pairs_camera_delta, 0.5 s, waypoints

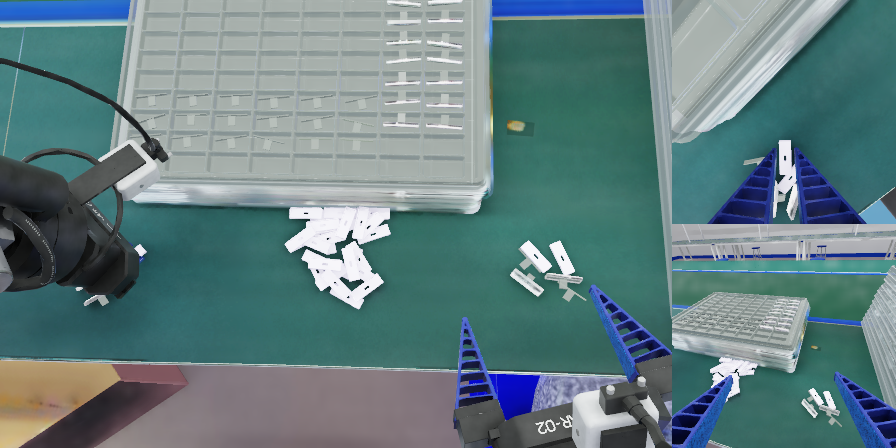R 155 70 532, -21 -82 53, 97 -24 1, 103. L -223 31 735, 23 10 97, 69 68 -24, 20. Camera 715, -8 -25 -97

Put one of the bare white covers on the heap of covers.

L: position x=+0 y=+1 z=+4 rotation rx=+0.0 ry=-0.1 rz=+0.2 grip=-1
